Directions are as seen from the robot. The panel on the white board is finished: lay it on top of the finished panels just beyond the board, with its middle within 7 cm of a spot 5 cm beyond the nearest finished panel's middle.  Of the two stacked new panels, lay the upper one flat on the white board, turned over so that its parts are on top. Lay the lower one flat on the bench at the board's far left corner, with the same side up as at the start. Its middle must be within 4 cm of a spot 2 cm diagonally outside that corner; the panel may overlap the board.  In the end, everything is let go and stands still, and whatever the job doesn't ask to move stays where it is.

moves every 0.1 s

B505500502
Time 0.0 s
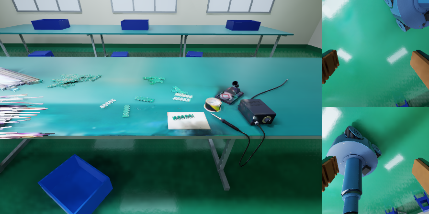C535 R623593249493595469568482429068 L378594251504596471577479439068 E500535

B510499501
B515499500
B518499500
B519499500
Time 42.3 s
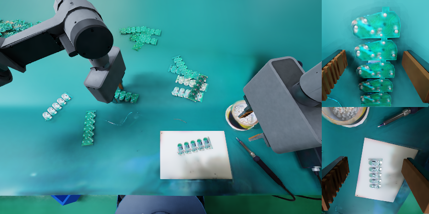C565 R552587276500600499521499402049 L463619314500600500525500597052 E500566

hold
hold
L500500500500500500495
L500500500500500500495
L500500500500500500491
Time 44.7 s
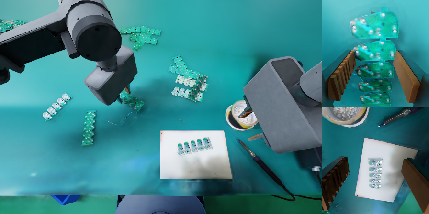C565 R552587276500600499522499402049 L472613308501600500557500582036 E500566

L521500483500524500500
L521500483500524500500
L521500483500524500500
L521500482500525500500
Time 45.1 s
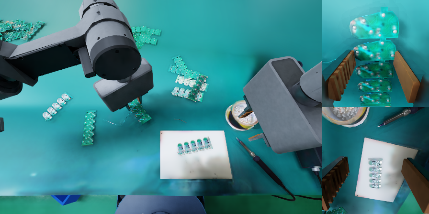C565 R552587276500600499522499402049 L480613300500600500583500555036 E500566

L521499482500525500500
L521499483500524500500
L521500483500524500500
L521501483500524500500
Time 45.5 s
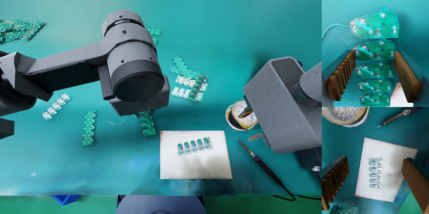C565 R552587276500600499522499402049 L489612293500600500598500520036 E500566

L516504487500519500500
L512507490500514500500
L507511494500507500500
L502513498
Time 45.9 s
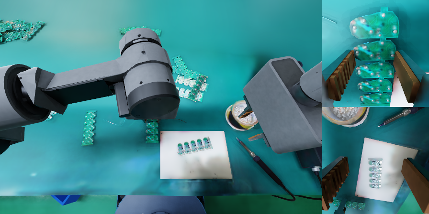C565 R552587276500600499522499402049 L494616289500600500600500502036 E500566

L500510500
L500507500
L500504500
hold
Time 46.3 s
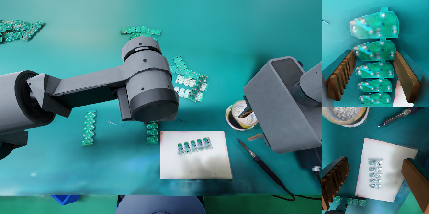C565 R552587276500600499522499402049 L494618289500600500600500502036 E500566

hold
hold
L500500500500500500514
L500500499500501500514
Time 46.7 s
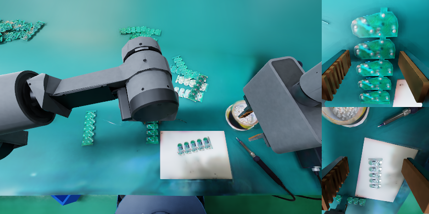C565 R552587276500600499522499402049 L494618289500600500600500502047 E500566

hold
hold
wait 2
L500492500
L500485500
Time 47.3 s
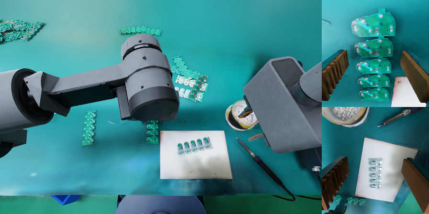C565 R552587276500600499522499402049 L494616289501600500600499502049 E500566

L493476500
L485469500
L470468501
L456469501
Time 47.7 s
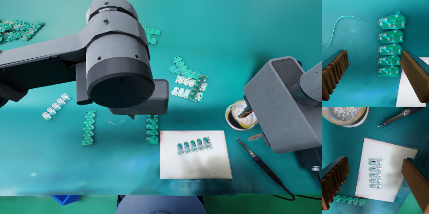C565 R552587276500600499522499402049 L488606289501600500600499501049 E500566

L451469500
L450469501
L462476501
L473483501
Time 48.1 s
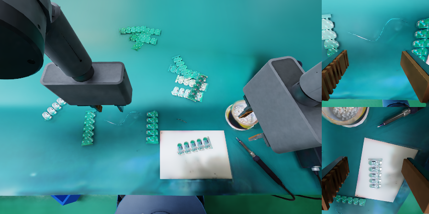C565 R552587276500600499522499402049 L467592289501600500600499502049 E500566

L486491501
L496498500
hold
hold
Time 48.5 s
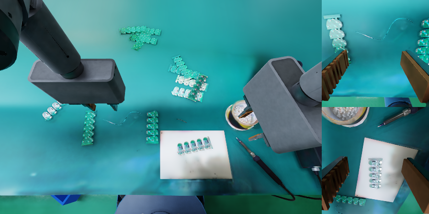C565 R552587276500600499522499402049 L464591289501600500600499502049 E500566

hold
hold
hold
hold
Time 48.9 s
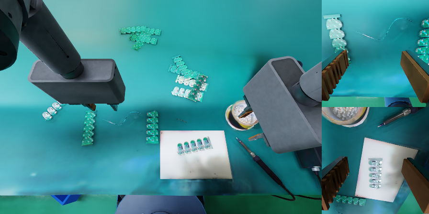C565 R552587276500600499522499402049 L464591289501600500600499502049 E500566

hold
hold
hold
hold
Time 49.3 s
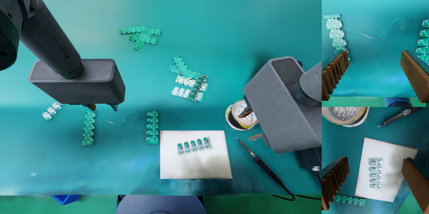C565 R552587276500600499522499402049 L464591289501600500600499502049 E500566

hold
hold
hold
hold
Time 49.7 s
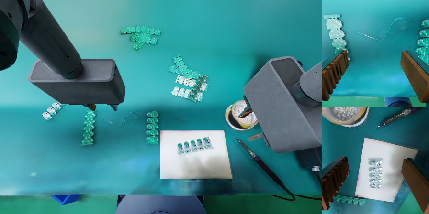C565 R552587276500600499522499402049 L464591289501600500600499502049 E500566

done
